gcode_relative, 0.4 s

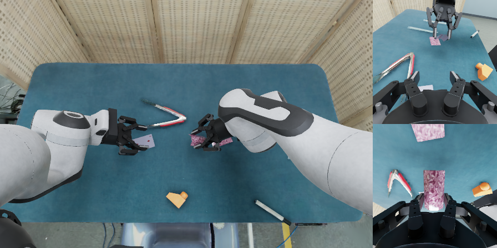R 492 -34 106, -13 67 -73, -97 -23 -3, 44. L 480 157 116, 12 -79 -61, -97 -22 9, 66. Camera 248 2 856, 37 1 -93, 6 -100 2

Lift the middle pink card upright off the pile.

T1 G91 G1 X-7.8 Y31.5 Z25.7 A15.3 B3.8 C-2.3 S44.3
T2 G91 G1 X-2.4 Y-12.7 Z14.1 A-13.6 B-3.6 C-2.3 S66.4
